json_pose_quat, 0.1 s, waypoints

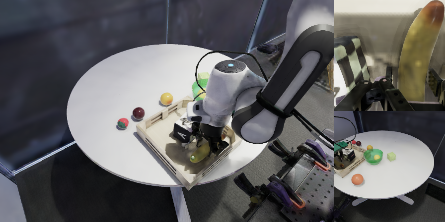R 433 144 26, -1 3 -100, -100 -3 0, 54. Camera 225 498 612, 54 -44 -71, -62 -78 1
{"arm": {"position": [0.433, 0.144, 0.026], "rotation": [0.010, -0.719, 0.695, 0.013], "gripper": 0.054}}

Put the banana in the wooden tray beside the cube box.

{"arm": {"position": [0.429, 0.143, 0.026], "rotation": [0.004, -0.719, 0.695, 0.014]}}
